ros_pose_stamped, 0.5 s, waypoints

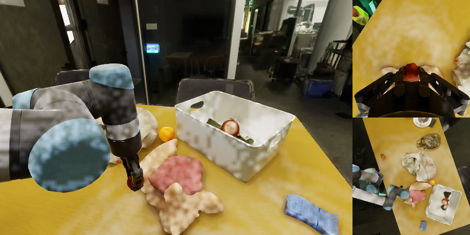R 387 -93 97, 0 0 -100, 62 78 0, 39. Camera 116 -335 470, 81 33 -48, 36 -93 -3
pose: {position: {x: 0.3871, y: -0.0927, z: 0.0972}, orientation: {x: 0.328, y: 0.945, z: -0.001, w: 0.001}}
gripper: {position: 0.0388}

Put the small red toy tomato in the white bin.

pose: {position: {x: 0.5454, y: -0.1951, z: 0.2096}, orientation: {x: 0.087, y: 0.996, z: 0.000, w: -0.003}}
gripper: {position: 0.0000}
